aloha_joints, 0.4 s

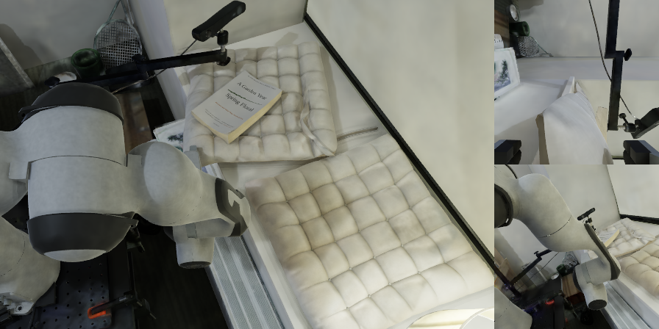R joints -22 48 20 -132 90 108 136, 419 196 31, 16 98 -6, 1 6 100, 78. Camera 419 -383 938, 12 51 -85, 97 -23 0
[-0.390, 0.844, 0.344, -2.302, 1.570, 1.890, 2.377, 1.00]

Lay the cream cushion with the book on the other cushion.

[-0.349, 0.896, 0.369, -2.246, 1.614, 1.910, 2.376, 1.00]
